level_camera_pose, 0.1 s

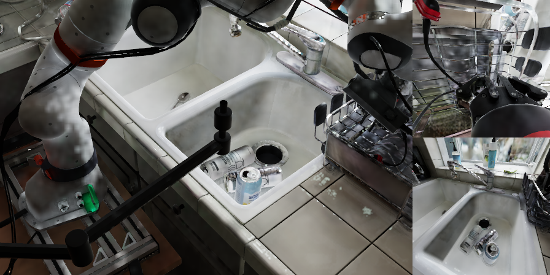R 386 750 818, -5 97 25, -63 -23 74, 21. Camera 832, 0 70 72, 100 0 0
R596687454495597525437477574021

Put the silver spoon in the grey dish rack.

R596677453495597525437477574022
